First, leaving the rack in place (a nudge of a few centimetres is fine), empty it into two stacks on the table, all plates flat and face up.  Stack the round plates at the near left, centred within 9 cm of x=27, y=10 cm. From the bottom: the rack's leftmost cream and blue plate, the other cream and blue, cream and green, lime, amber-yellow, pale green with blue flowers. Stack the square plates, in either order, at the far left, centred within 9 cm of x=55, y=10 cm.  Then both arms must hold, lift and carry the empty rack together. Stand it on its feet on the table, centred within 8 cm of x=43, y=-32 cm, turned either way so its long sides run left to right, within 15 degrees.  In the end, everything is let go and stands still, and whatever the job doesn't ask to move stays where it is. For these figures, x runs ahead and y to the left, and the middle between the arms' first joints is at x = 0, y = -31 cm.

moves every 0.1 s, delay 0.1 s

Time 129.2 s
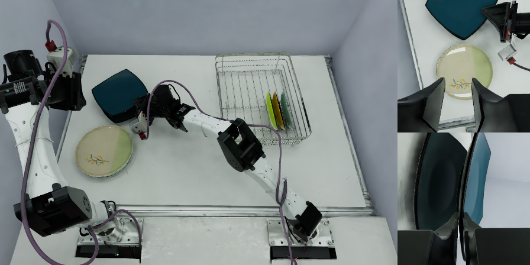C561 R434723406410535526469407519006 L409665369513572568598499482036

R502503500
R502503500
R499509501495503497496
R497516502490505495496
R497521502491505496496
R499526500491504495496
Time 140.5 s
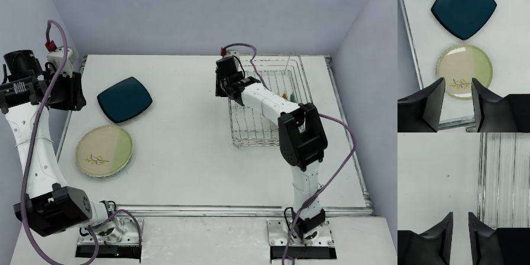C561 R518714418489567574599509507020 L409665369513572568598499482036

R501512493496499498500
R500510495496499499500
R498508497
R498506499
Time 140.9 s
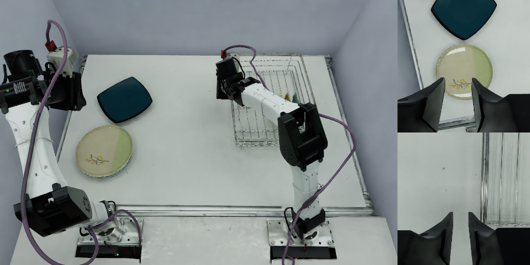C561 R519716415491570571600507506020 L409665369513572568598499482036

R497504500
R496503501
R496503502
R492491498
R489479494
R498464484499496502500
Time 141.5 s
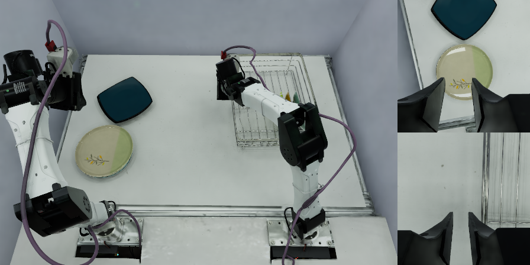C561 R519717414492572569600506506020 L409665369513572568598499482036

R506448477499493503500
R517442475500492505500
R525440477502491507500
R527447483504491508500
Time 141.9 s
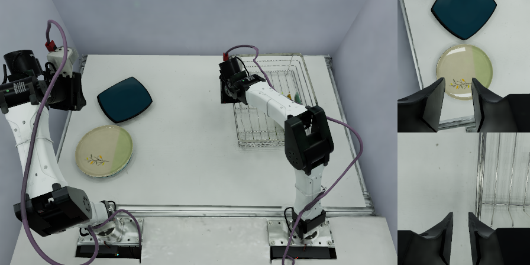C561 R524710405489578562599506510020 L409665369513572568598499482036

R531459485504491507500
R530467485504490507500
R520467487505488509500
R516463489507487510500
